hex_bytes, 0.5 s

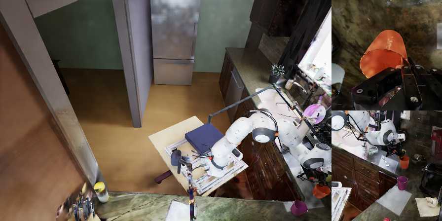R 1048 1160 583, 32 92 -22, 26 14 96, 4. Camera 1297, 0 65 76, 100 0 0

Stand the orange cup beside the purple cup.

9134CC8D08AD83B9C9FFF
